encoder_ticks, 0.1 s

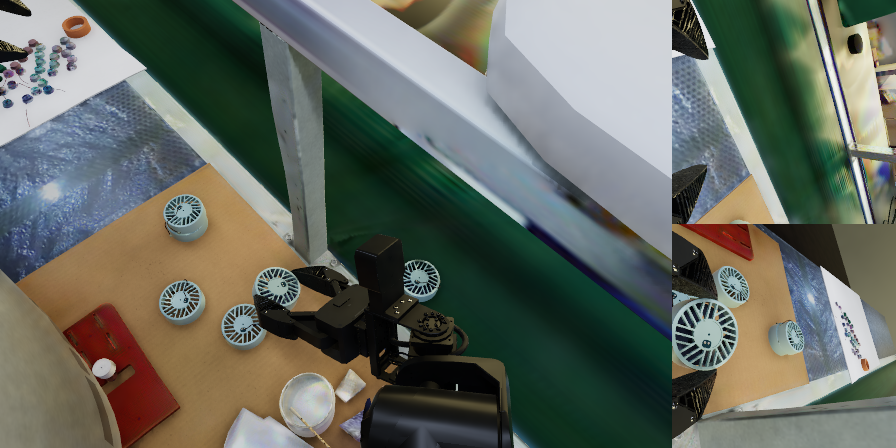R joints -13 -33 37 -105 -18 29 63, 297 34 81, -19 88 -43, 95 5 -31, 63. L joints 22 23 67 -110 -4 29 -93, 260 566 205, 71 -37 -61, -47 -88 -1, 92. Camera 175 -224 708, 35 38 -86, 74 -67 0
1897,1671,2470,854,1838,2383,2762,63,2304,2314,2814,801,1998,2376,985,92

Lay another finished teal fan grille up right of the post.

1873,1684,2385,984,1878,2313,2674,23,2304,2314,2814,801,1998,2376,985,92
